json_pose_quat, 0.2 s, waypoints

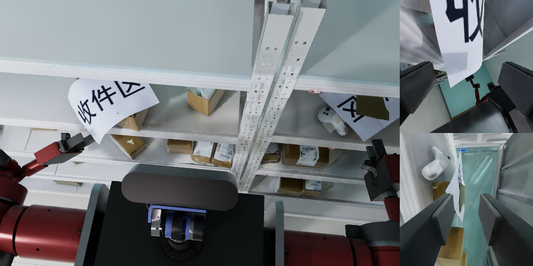R 377 -527 124, 99 14 -9, 9 1 100, 30. L 358 389 25, 47 -83 29, -41 9 91, 78. Camera -93 -42 1127, 42 4 -91, 10 -100 0
{"right": {"position": [0.377, -0.527, 0.124], "rotation": [0.443, 0.485, 0.556, 0.510], "gripper": 0.030}, "left": {"position": [0.358, 0.389, 0.025], "rotation": [0.737, 0.591, 0.059, 0.322], "gripper": 0.078}}

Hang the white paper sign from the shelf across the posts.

{"right": {"position": [0.377, -0.526, 0.124]}, "left": {"position": [0.363, 0.378, 0.029], "rotation": [0.738, 0.591, 0.058, 0.321]}}
